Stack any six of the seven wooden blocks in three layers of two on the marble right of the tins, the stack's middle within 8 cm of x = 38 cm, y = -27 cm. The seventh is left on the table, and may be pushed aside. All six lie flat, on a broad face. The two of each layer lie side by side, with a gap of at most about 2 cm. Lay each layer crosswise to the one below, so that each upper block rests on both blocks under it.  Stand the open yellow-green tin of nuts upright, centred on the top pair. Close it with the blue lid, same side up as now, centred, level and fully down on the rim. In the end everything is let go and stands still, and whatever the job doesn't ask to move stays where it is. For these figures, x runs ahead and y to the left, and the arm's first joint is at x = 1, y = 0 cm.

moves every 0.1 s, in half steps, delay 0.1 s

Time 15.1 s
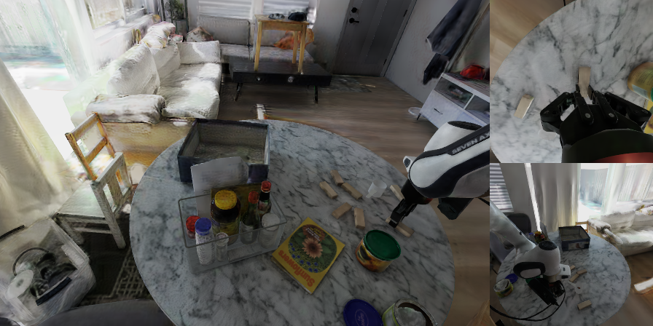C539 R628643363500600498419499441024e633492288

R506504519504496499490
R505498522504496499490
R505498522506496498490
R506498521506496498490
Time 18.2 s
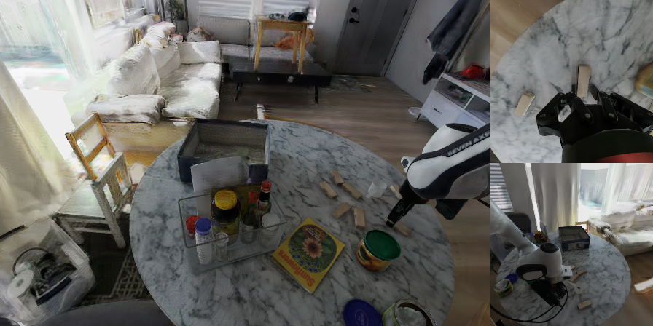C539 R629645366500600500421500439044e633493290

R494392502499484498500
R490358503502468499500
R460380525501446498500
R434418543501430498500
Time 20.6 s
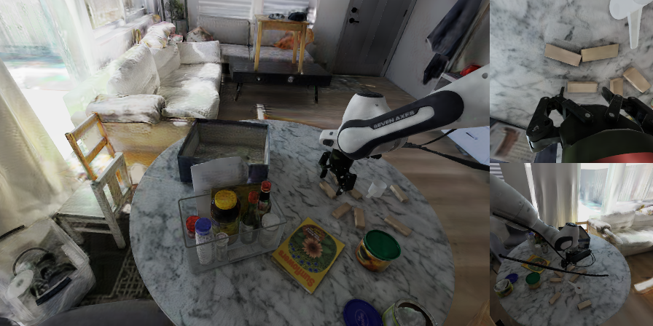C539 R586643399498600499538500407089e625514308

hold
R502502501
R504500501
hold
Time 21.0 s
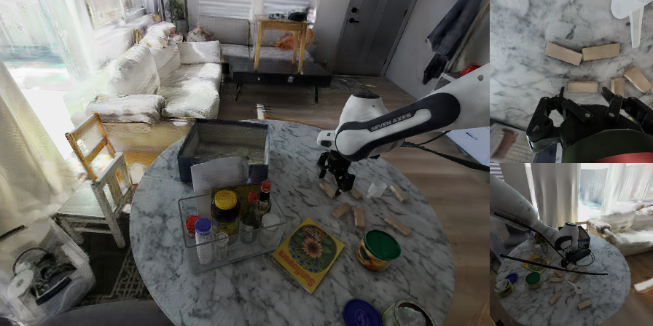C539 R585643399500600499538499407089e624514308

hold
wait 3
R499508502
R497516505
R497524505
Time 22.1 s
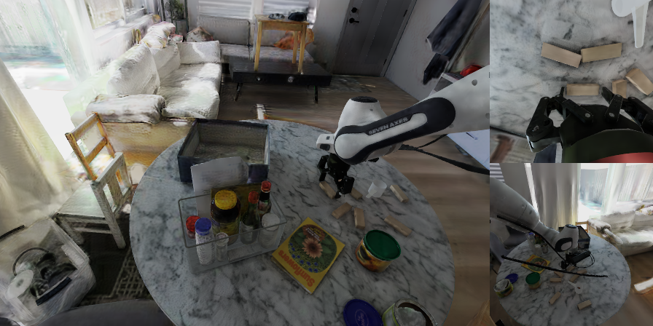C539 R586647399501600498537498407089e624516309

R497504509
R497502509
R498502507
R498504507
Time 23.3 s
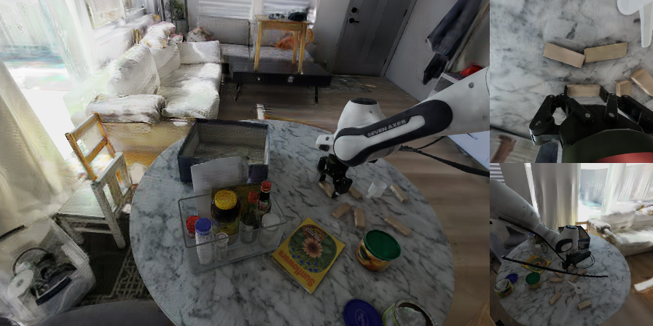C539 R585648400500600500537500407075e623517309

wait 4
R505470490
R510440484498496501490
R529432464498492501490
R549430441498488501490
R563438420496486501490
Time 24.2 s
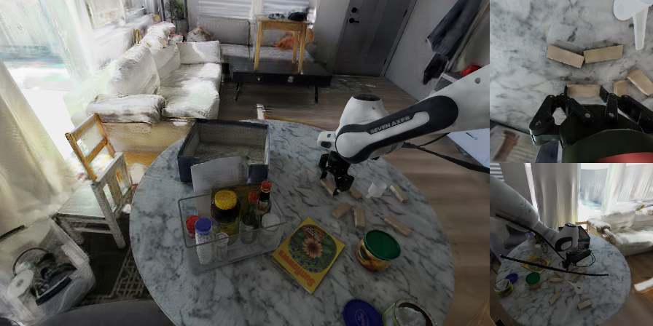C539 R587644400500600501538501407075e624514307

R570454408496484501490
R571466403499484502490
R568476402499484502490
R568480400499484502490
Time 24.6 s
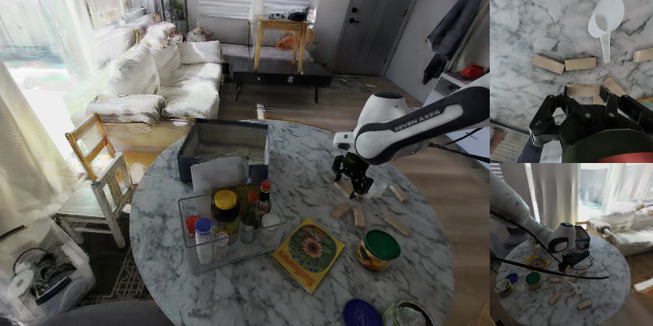C539 R597639391501600500543500410075e629505301

R568480402499484502490
R567478404499482502490
R568476406499482502490
R566476409501484502490
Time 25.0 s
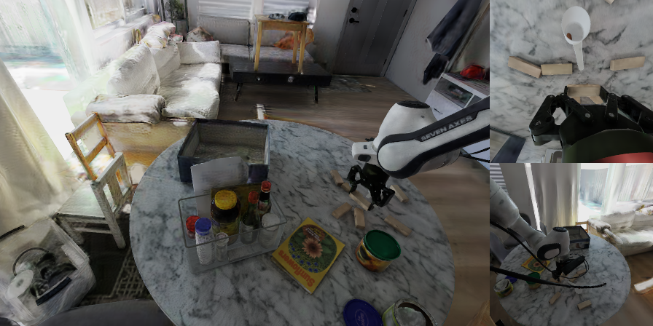C539 R607640379501600499549499413075e634498295

R566478409501484502490
R561488412501484502490
R555496420501484502490
R546500432501486502490
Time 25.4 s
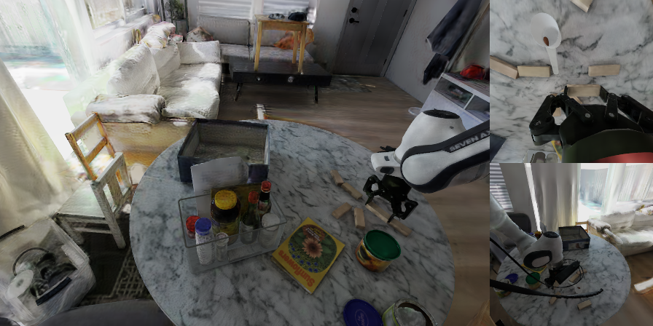C539 R617640368501600499555499416075e637493289

R537500445501488502490
R527496458501490502490
R517500474501492502490
R510502484501494502490
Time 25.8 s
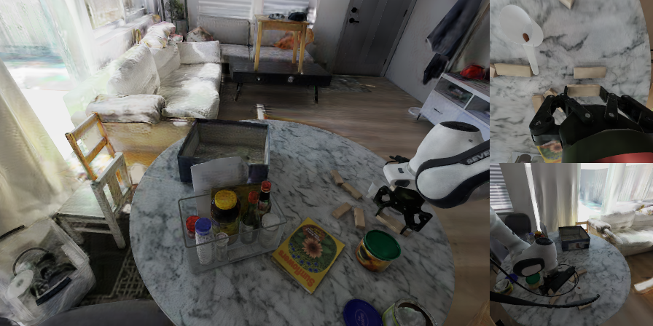C539 R622642360501600499558499419075e639491287

R505506490501494502490
R505508494502494501490
R505512496502494501490
R506516498500494500490
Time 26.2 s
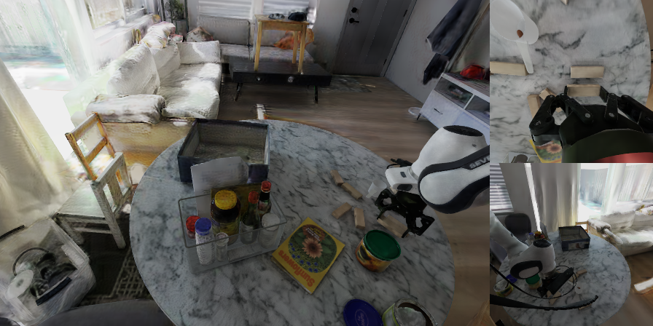C539 R623644359500600500559500419075e639491287

R508520500500494500490
R507516502
R506510505
R504504505
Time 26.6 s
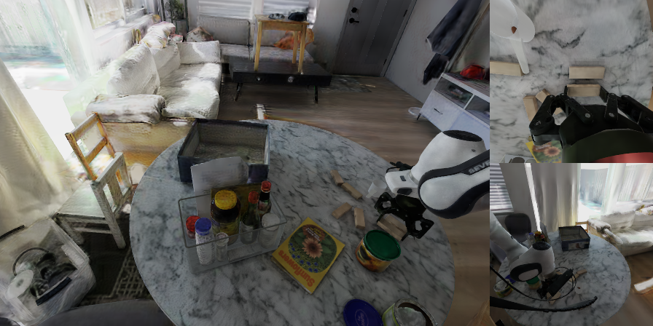C539 R623646358500600499559500420075e640492288

R504500507
R504498507
R504498505
R504498505
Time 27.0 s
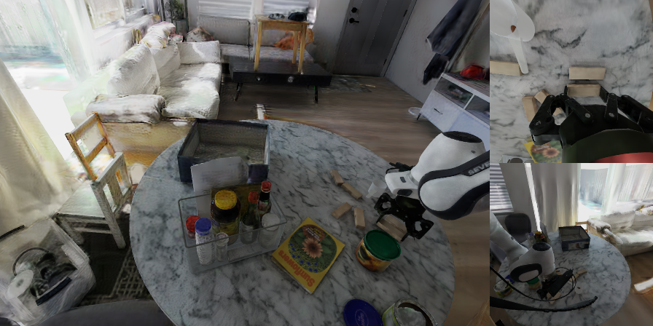C539 R623646358500600500561500420075e640492289

hold
hold
hold
hold
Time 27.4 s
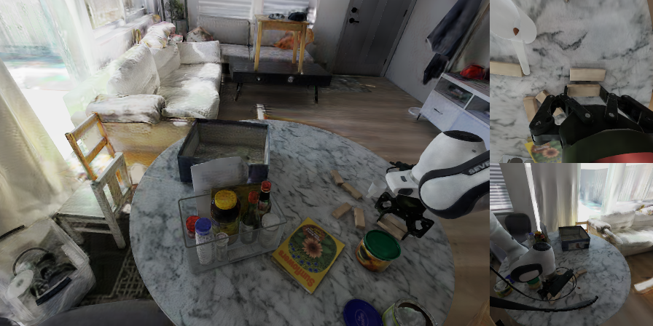C539 R624646359500600500561500421075e640492289

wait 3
R499504498
R499508498498502501490
R499508498498502501514
R500506500500502500514
R500502500500502500514
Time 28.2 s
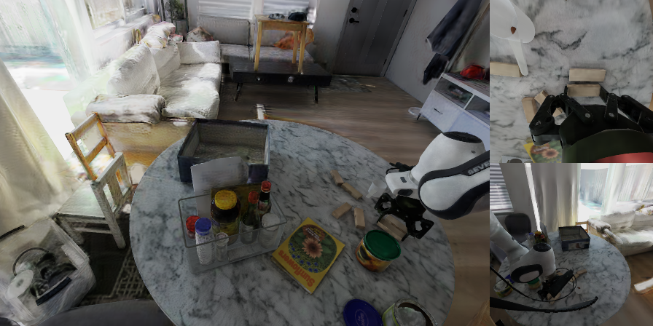C539 R624647358500600499561500421077e640492289

R500500500500502500509
hold
hold
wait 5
R496476501500514500500
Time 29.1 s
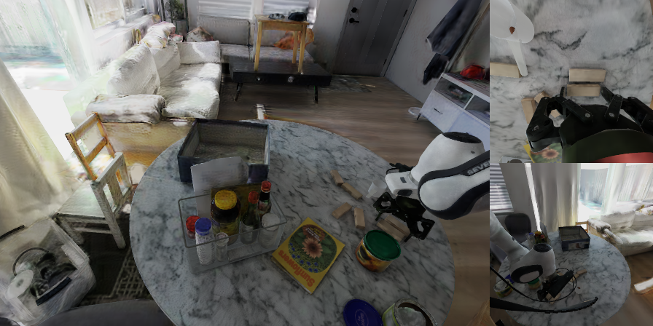C539 R624647358500600499561500421088e640493289

R493454504500528500500
R472448513500548500500
R453448517500564500500
R433460520498574501500
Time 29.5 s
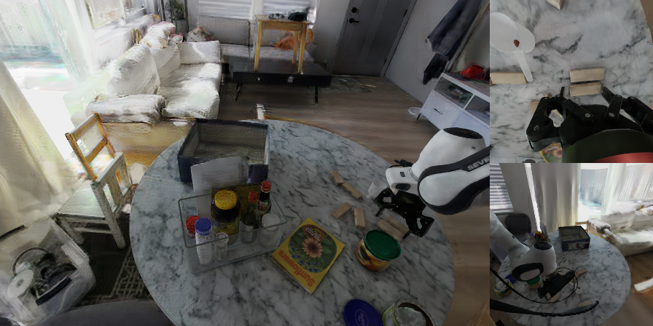C539 R623644361500600500548501412088e639492288

R420472520498580501500
R421484522498582499500
R424490525498584499500
R432502525496578499500
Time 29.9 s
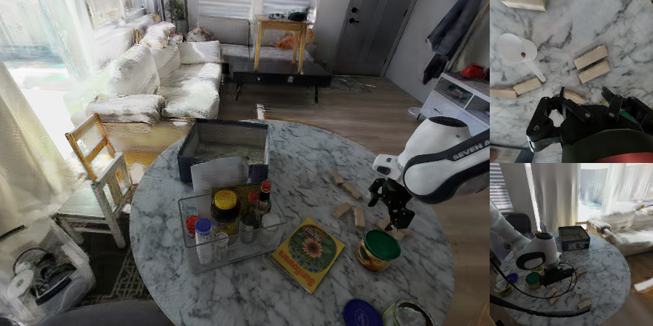C539 R612640364500600501510501401088e634491287

R439512525496572501500
R458522519496552501500
R473528514496536501500
R485522507496520499500
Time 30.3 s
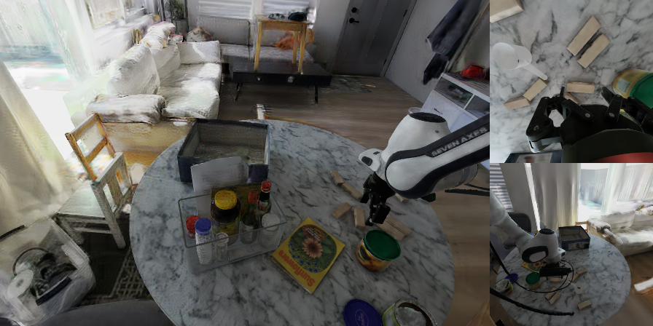C539 R604641368500600501478501402088e629493289

R491514505498512499500
R492506502498506501500
R492502500
R494500500
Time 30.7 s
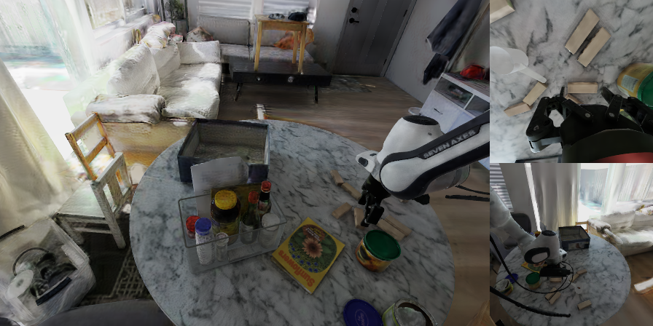C539 R603643369500600500472500404088e628495291

R493500498
R493500498
R495500497
hold
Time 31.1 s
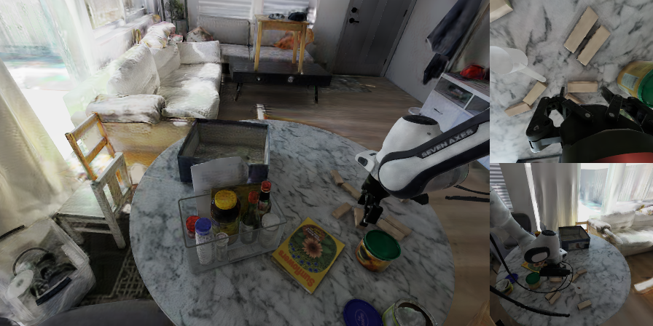C539 R602643369499600500471500404088e628495291

hold
hold
hold
hold
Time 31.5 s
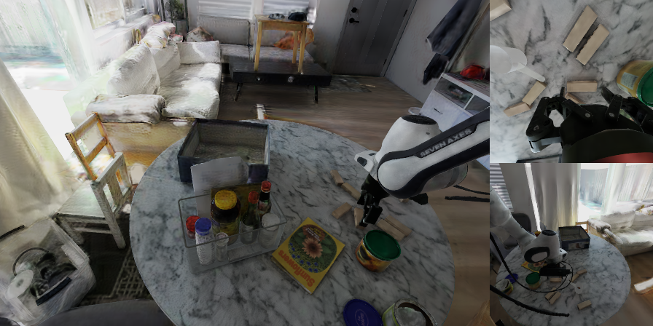C539 R602643368500600500470500404088e627495291

hold
hold
R500510506500498500500
R499520511500496500500
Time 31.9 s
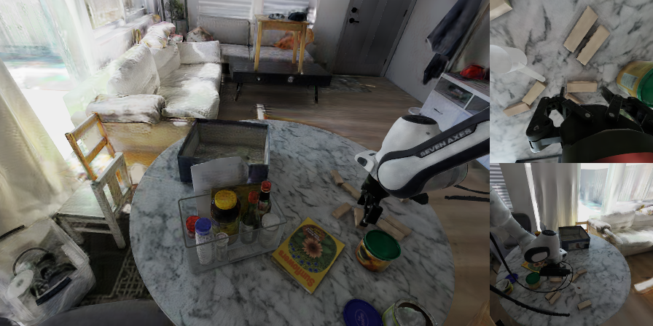C539 R602643368500600500471500404088e627495291

R500528508
R501532504
R501524504
R502514506
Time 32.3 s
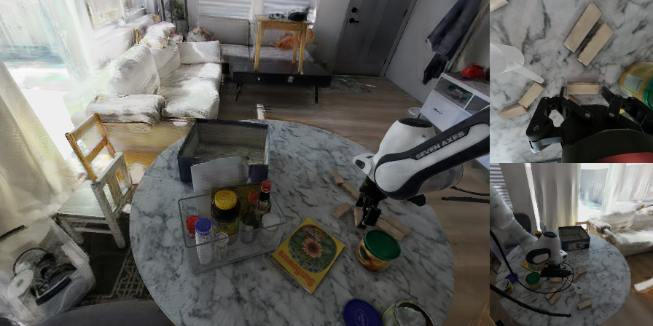C539 R602646368500600498473498404088e627497293

R500506508
R500500508
R500500508
R500500506
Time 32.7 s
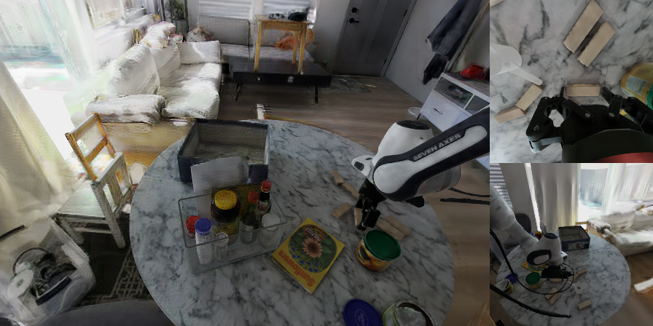C539 R602647368500600498473498404088e627498294

R499500504
R501502502
R502502499502500499460
R503502497502500499460
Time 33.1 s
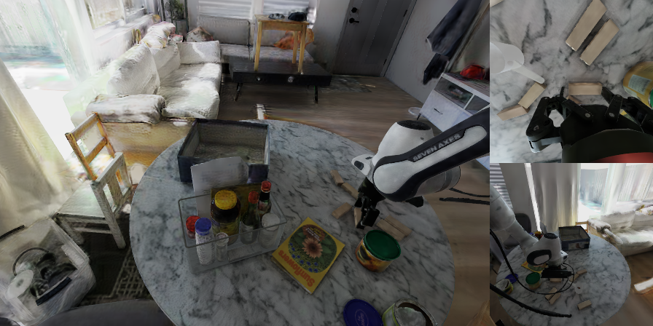C539 R602647370499600500473499404088e626498294

R503500497499500498460
R503500495499500498460
R503500495499500498460
R503500495499500498460
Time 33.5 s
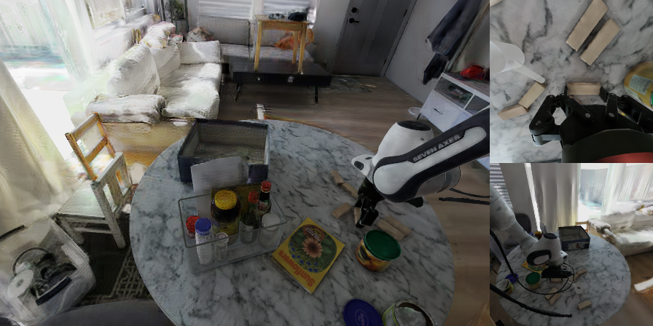C539 R602647370499600500473500404075e626498294

R503500495499502498460
R503500495
R503500495
R503500495
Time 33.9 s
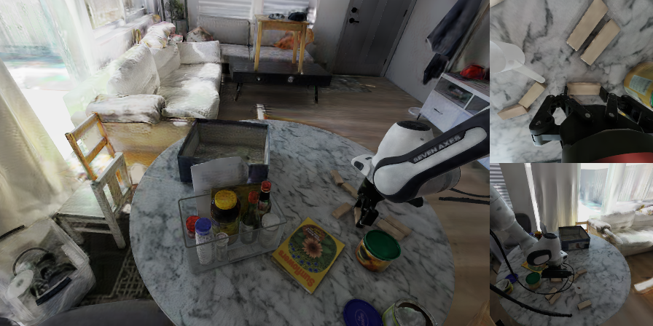C539 R602647370500600500473500404075e626498294

R503500495
R506474492500508500490
R511448488500516500490
R533438479500528500490
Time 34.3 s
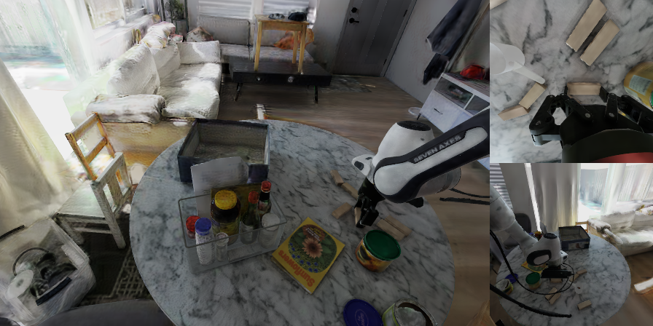C539 R603647370500600500471500404075e627497294

R551430470498540501490
R569440460498548501490
R578450453499552502490
R581460450499552502490
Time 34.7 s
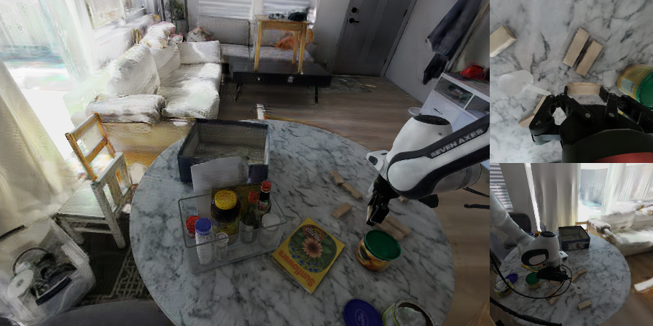C539 R611641367502600501455501411075e629493289

R578464453499552504490
R553470467499538504490
R544476474502534506490
R535482479502532506490
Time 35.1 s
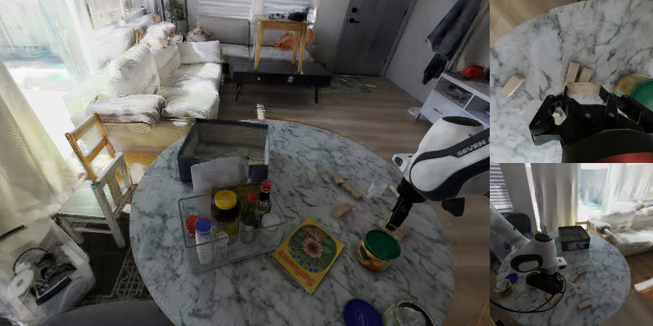C539 R623639361502600499436501423075e632489283

R534486481504532505490
R528488487504526505490
R517494493504520505490
R506500498504516505490
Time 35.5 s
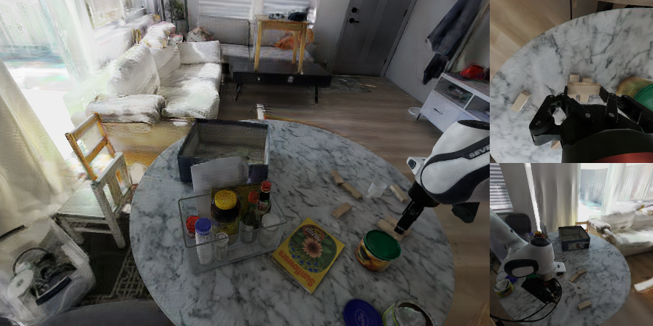C539 R629639357502600499427501432075e633488282

R499504502504514505490
R497508505503512503490
R498510507501512504490
R499514509501512504490
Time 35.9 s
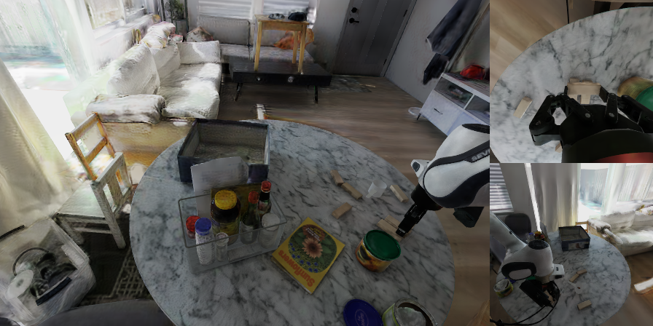C539 R630640356502600499423501436075e633488282

R499518511501510504490
R498512513503508503490
R496508514503506503490
R496502514503506503490
